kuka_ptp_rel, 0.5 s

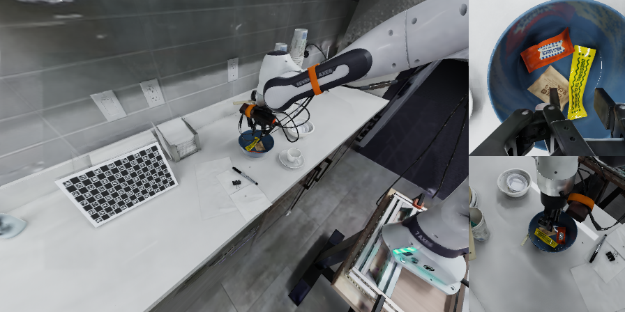R joints 16 26 -6 -101 5 130 81, 658 134 101, 5 4 -100, 95 30 6, 39. Camera 274 599 601, 51 -43 -74, -63 -78 1

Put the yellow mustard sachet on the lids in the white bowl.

PTP_REL {A1 0.66, A2 2.75, A3 -0.43, A4 4.64, A5 0.14, A6 -2.48, A7 3.47}
GRIP(38.3)
